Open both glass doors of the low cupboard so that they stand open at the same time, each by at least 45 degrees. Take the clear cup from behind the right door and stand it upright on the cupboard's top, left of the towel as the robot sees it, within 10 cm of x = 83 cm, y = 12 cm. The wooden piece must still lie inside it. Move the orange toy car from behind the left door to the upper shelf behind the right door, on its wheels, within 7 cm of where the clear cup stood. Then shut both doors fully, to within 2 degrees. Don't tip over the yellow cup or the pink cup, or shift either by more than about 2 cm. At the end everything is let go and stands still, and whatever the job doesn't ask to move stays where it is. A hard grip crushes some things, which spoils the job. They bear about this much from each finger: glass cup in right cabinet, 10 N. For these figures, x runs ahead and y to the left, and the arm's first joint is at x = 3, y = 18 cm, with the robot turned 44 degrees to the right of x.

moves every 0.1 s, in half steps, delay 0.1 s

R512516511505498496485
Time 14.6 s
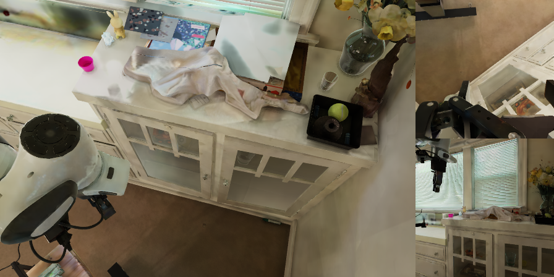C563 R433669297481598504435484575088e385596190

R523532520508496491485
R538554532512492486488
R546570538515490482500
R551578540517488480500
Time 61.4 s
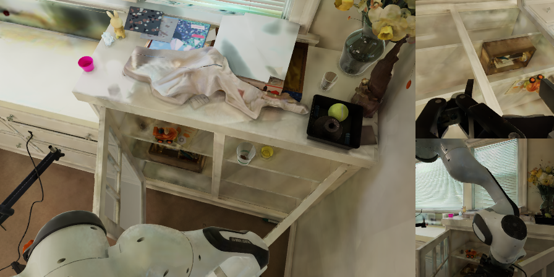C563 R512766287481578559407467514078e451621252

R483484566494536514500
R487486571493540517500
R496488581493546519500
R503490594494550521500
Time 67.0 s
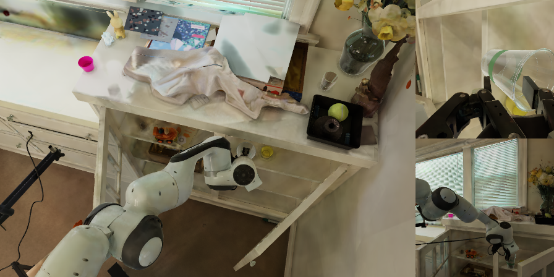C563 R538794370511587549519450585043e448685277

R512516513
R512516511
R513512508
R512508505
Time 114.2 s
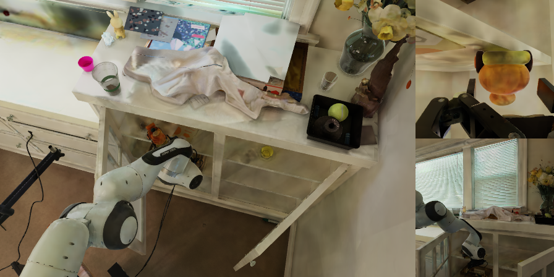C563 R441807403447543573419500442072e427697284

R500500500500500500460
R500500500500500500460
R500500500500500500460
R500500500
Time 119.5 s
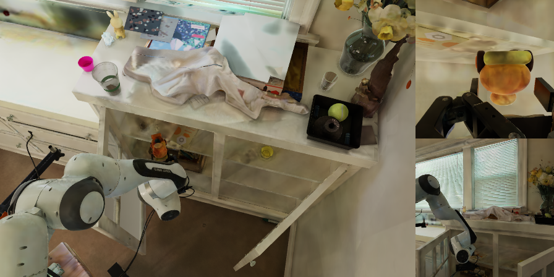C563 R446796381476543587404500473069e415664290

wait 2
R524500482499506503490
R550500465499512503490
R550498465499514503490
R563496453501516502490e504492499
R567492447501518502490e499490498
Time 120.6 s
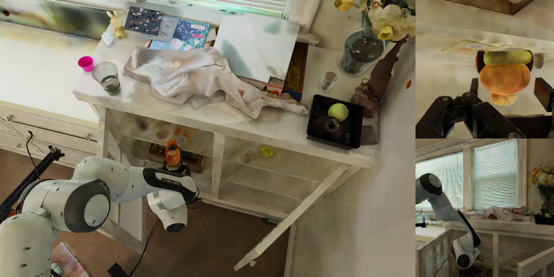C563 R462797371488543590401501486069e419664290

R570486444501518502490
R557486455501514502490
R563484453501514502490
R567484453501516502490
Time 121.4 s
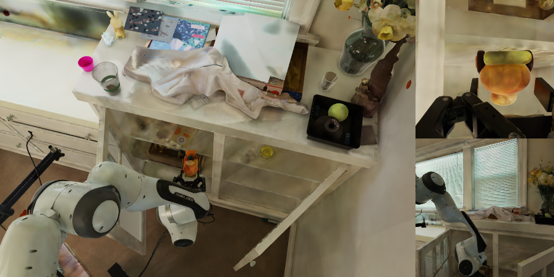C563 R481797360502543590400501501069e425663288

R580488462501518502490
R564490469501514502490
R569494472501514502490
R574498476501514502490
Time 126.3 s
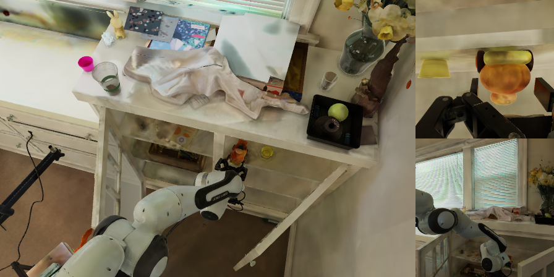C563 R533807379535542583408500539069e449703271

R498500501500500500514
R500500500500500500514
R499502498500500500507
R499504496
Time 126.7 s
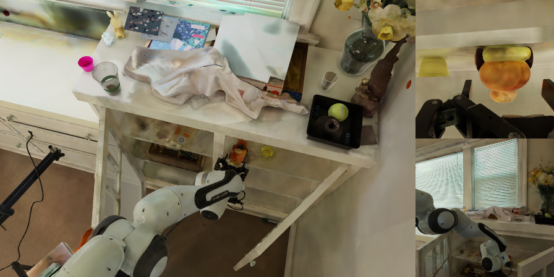C563 R533806380535542584408500539083e449703271

R499504496
R499504496
R499504496
R499504496
R499504496
R499504496
R492498482
R487494464
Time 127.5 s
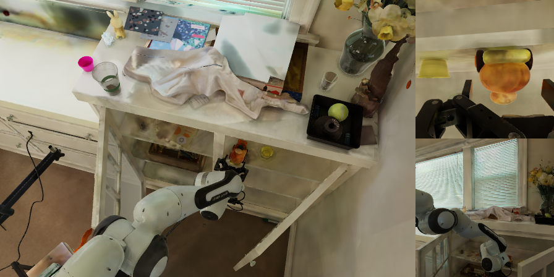C563 R533807379535543583408499539083e449702271

R478484444
R474470431499500498500
R470432419490496501500
R468398412482490504500
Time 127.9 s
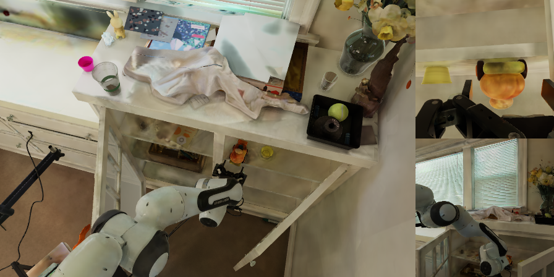C563 R530809373533543584407499537083e450693273

R468360414473482507500
R466384427477484507500e486312515
R463380417472482511500e476314503
R461376412468480510500
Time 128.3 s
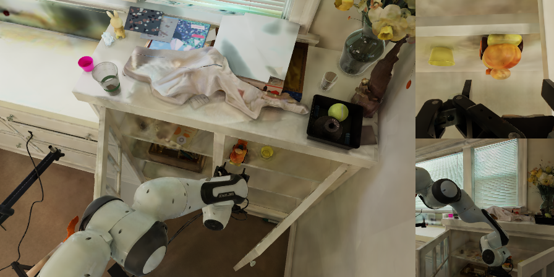C563 R530794365527552581405502531083e451671276

R463360411462474512500
R476344405461474510500
R483374428473482507500
R485376421475482506500
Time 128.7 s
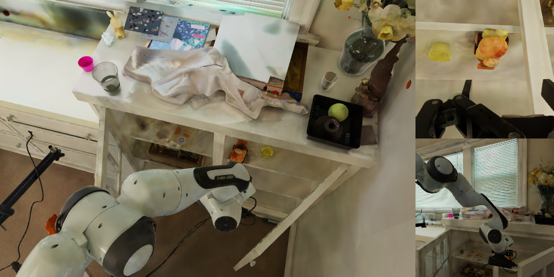C563 R527778354514567573402502517083e448650274

R488386409472478505500
R496382394466474507500
R504370387468472504500
R507362384470472505500
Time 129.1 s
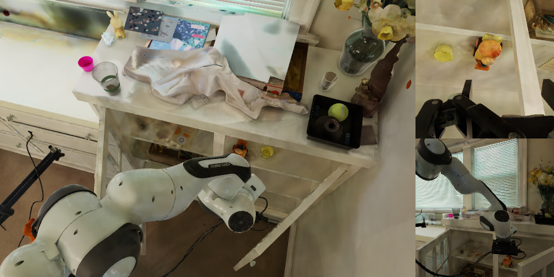C563 R529763342505578562400503505083e445635269

R511372377474472504500
R516384371476470503500
R520414380482474504500
R523436394488476502500
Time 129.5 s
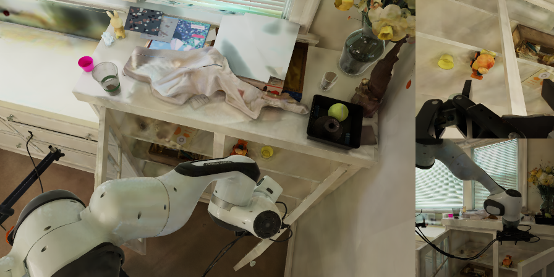C563 R533746324497587550401502490083e443623262

R525454408490478503500
R519470435494482502500
R526476437498482501500e523490467
R534476437499480498500e529494467
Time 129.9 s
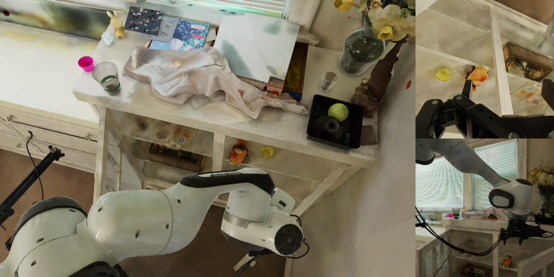C563 R537742309491590543402499482083e444620257

R545474429501476497500
R539472445504480499500
R544472446504480499500
R547474443504478499500
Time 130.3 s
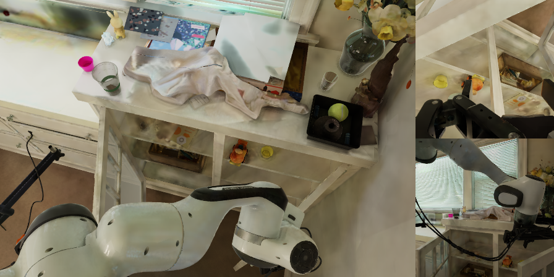C563 R541741298488591541403499474083e448620254

R553476435501476497500
R548482447501480497500
R553486441499480498500
R553490437499478498500
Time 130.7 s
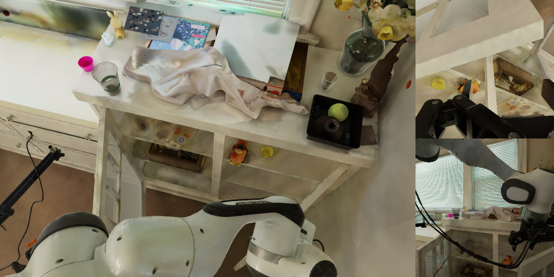C563 R546739288485590540406499467083e452620250

R559490429499476498500
R553492441499480498500
R555498436499480498500
R555506434499478498500
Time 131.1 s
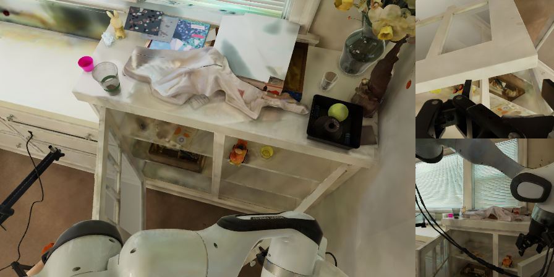C563 R551738278482591539408499460083e456623247

R558512427499476498500
R546534447502480499500
R535548470504486501500
R522556495505490503500e542548487
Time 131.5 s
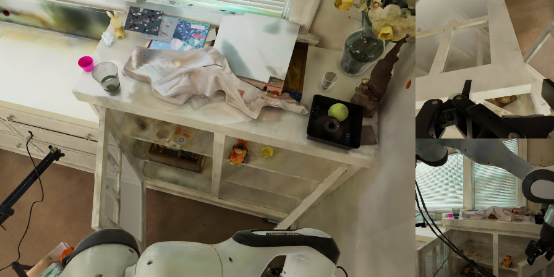C563 R556741267480591537412499453083e462627245

R515554514507492502500e536542488
R517540520508494499500
R521530514508494498500
R525520511507496496500
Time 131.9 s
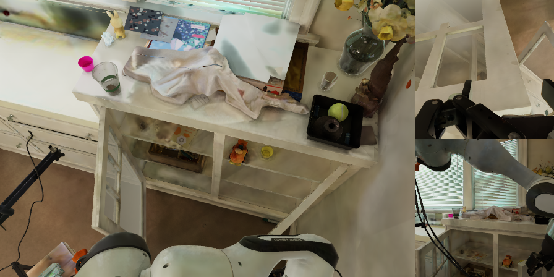C563 R555750267476590537413496451083e465632244

R526516510509496495500
R526514510509498495500
R527516512509498495500
R528516514509500495500
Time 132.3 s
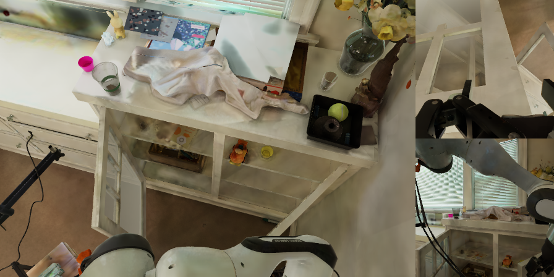C563 R554753266474589537413496450083e467634244

R528514514509500495500
R528508514509500495500
R528504514508498493500
R528498514508498493500
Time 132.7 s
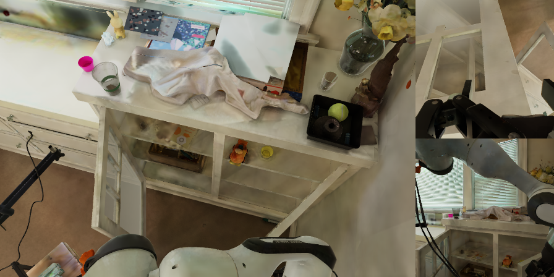C563 R554755266474589537413495450083e468635244

R528496514508498493500
R528496514508500493500
R528496514508500493500
R523498512507500496500
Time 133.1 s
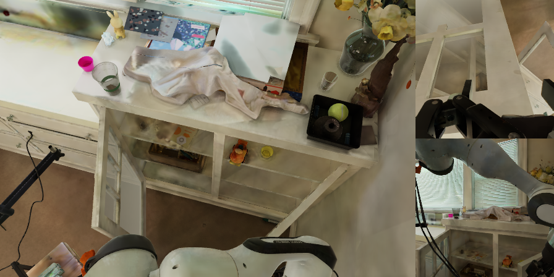C563 R555755267475589538413497450083e468636244

R516500505
R509502503
hold
hold
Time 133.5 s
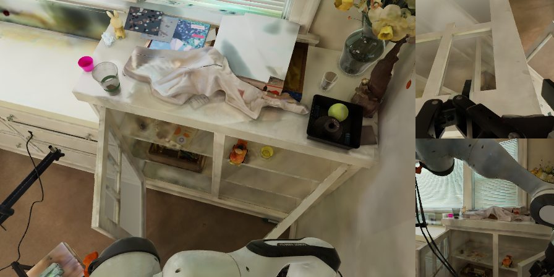C563 R558755268477588541413500450083e469637243

R494498502
R494498502
R496496499
R496496499
R496496499
R496496499
R496496499
R496496499
R496496499
R496496499
R496496499
R497496499
R497496499
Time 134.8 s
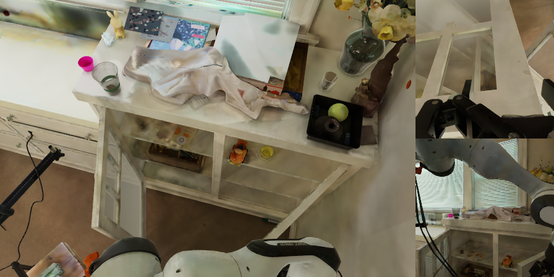C563 R558755268476588541414500450083e469637243

hold
R485498513500500500460
R473498527500502500460
R454500548501506502460
R440502563503510501460
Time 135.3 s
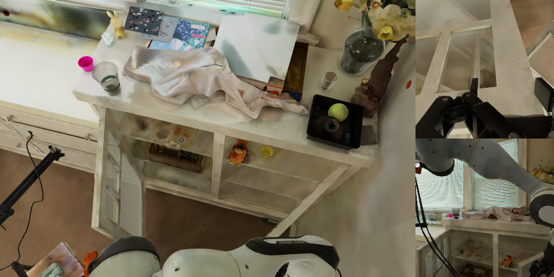C563 R556755270475588541414499449064e468636244

R451502551502510499460
R448504554502516499460
R444504560504520501462
R444504562506522500472
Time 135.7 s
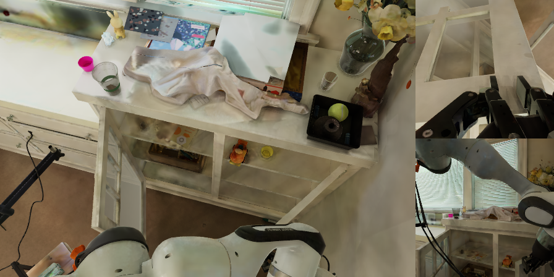C563 R549755279475587543412499452023e464633247

R440504569506524500482
R441504578506524500492
R440504580507524502500
R443504583507524502500
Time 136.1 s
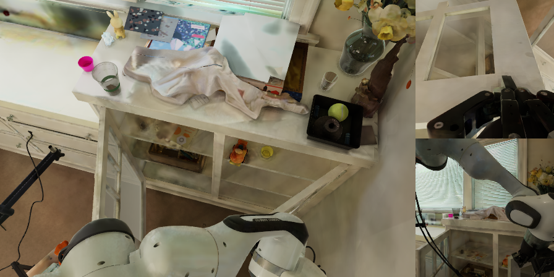C563 R542756289478585548408499460000e460629250

R445504585506526500500
R447504584506526500500
R461502561504520501500e479476500
R463502562504520501500e481480500
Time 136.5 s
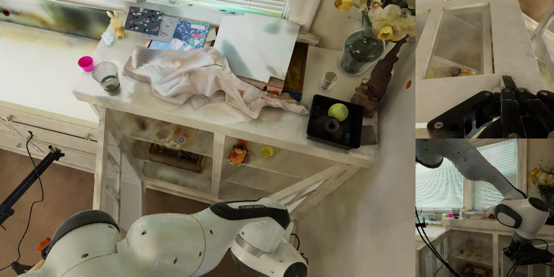C563 R534757303482583553405499470000e455627253

R471502566506522500500
R472502576506526500500
R478502562504520499500
R477504566504520499500
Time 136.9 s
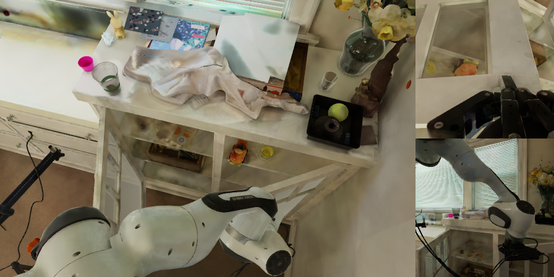C563 R529758313486580558402499478000e453625254

R477504572504522499500
R477506581506524498500
R482506562504520499500
R485508566502518499500
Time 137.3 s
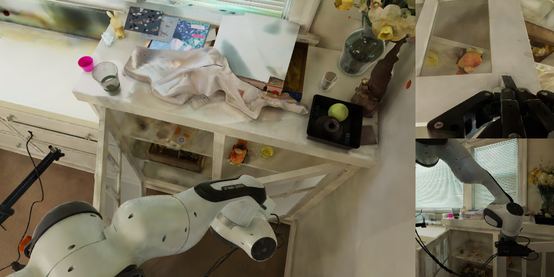C563 R526758323490579561401499485000e451626257

R492510572502520499500
R498510574504522499500
R503514587506522498500
R503518596506524498500
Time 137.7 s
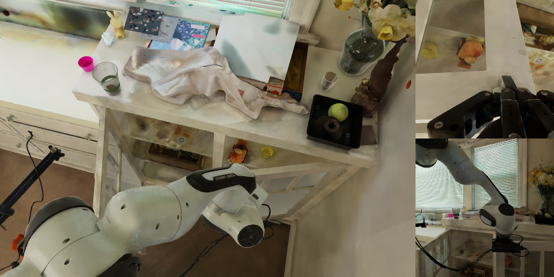C563 R522757335495576564400499494000e448626260

R508522585504522499500
R511526587504522499500
R516528589503522497500
R521528586503522497500
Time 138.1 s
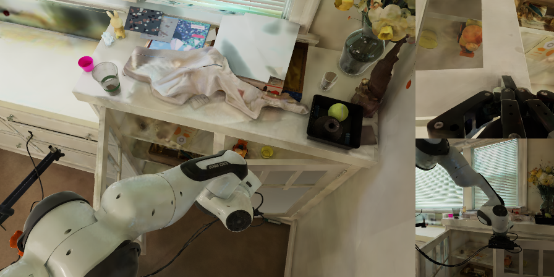C563 R521757348501574568400499503000e447629264

R522528581501520497500
R523528572501518497500
R524528562501516497500
R524526543499512498500
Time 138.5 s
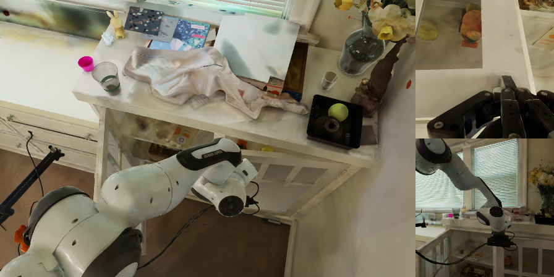C563 R521757359506572569401499510000e446634268

R524526534499512498500
R524524530499512498500
R522522522499510498500
R518522524499510498500
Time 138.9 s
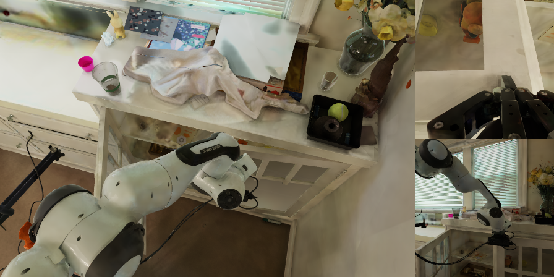C563 R522758364508571570401499513000e446637270

R518520524499510496500
R516520524499510496500
R515520520499508496500
R515520520499508498500
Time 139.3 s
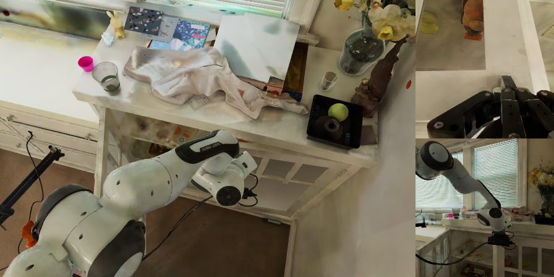C563 R523758366510571570401499515000e446639271

R515522520499508498500
R515522520497510499500
R514522517497508499500
R512520511497508499500
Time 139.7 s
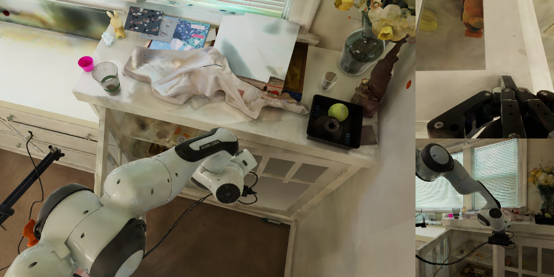C563 R523758369510570570401499516000e446640272

R511520507497506499500
R511520503497506497500
R511520503497506497500
R511520503497506497500
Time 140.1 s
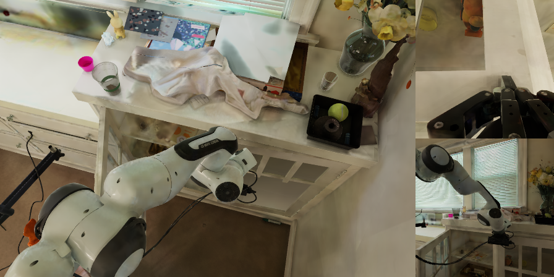C563 R523758369511570570401499517000e446641272

R509518503
R507514502
R505508503
hold
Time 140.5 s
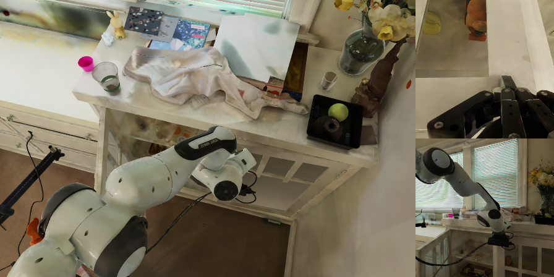C563 R524761370513571569402500519000e446643273

R503496501
R500494500
R500494500
R500494500
R496488480498498501500
R492484463496496501500
R481474435492494502500
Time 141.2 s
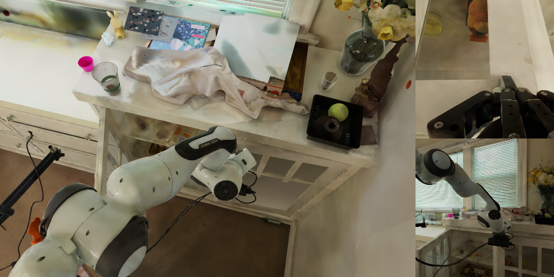C563 R525761370514571569402500519000e446643273

R467468410487492504500
R458466402484490503500
R432464406482488504500
R411462413481488506500
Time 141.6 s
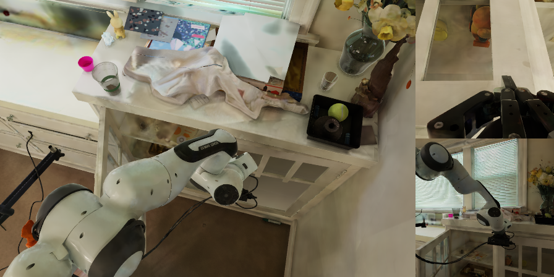C563 R525759363514574566402501519000e445638271

R392464417477488505500
R404472430478492505500
R400472436478492505500
R396472437478492505500
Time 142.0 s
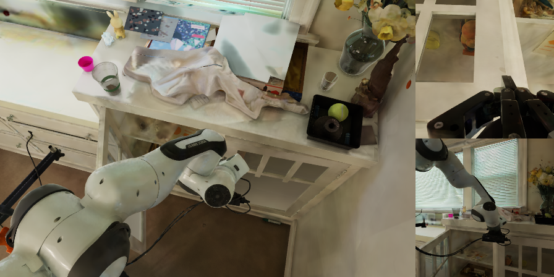C563 R515755356511578561401501516000e440629268

R393472434477492505500
R409476439480494504500
R407474437480494504500
R404472436478494505500
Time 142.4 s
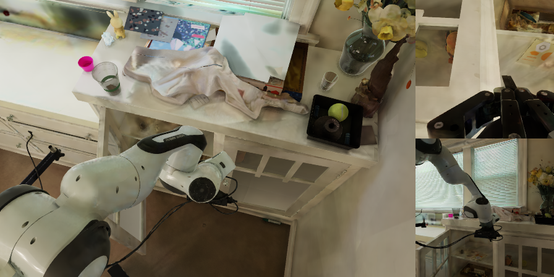C563 R503752352508583555401501514000e434622266

R398472432477494505500
R413474439480496504500
R409472439480496504500
R406472436480494502500
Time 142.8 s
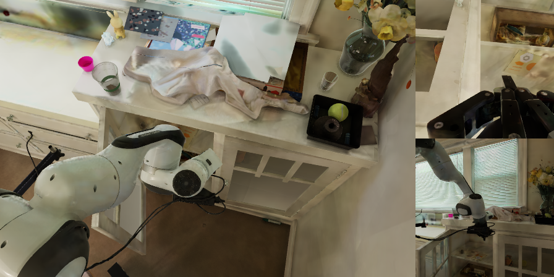C563 R491750349507587548401501512000e427616263

R400472431478494503500
R415474437482496504500
R410474436482496504500
R409474432480496504500
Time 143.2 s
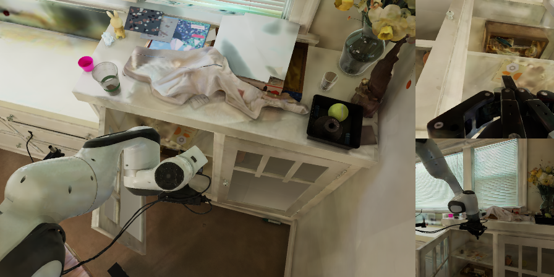C563 R480747345505591541401501510000e421610260

R402474429478496505500
R416478434482498504500
R411478432485498505500
R410478428483500505500
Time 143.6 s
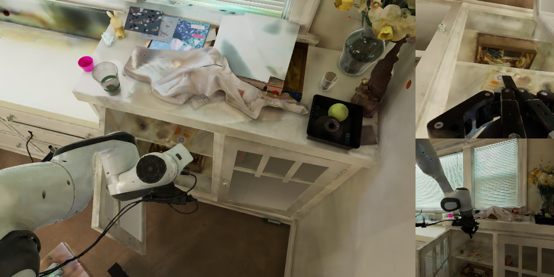C563 R468744341504594534400501509000e415606255

R405478421483500505500
R417480430485500505500
R412482427485500507500
R410484424485502507500
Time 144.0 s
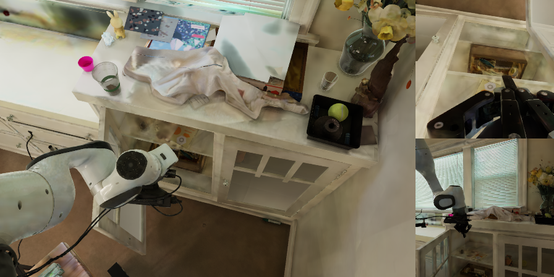C563 R458742336504596528400502509000e411601249

R404484417483502507500
R417488424485502507500
R412488421486504509500
R410488415484504509500
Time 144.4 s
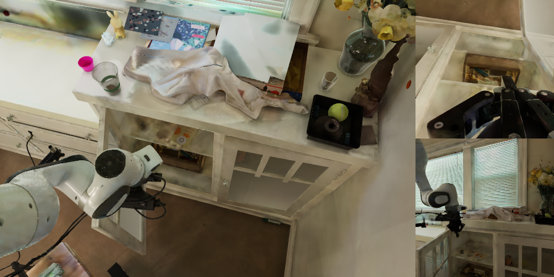C563 R448740331505597523401503510000e409598243

R404488409484506509500
R419490419486504509500
R417490417486504509500
R416490414484504509500
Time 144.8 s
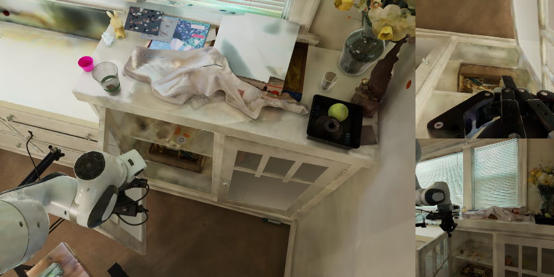C563 R436738324505598518401502513000e411595234

R406490410482506508500
R420490421485504507500
R420490421485504505500
R423490417485506505500
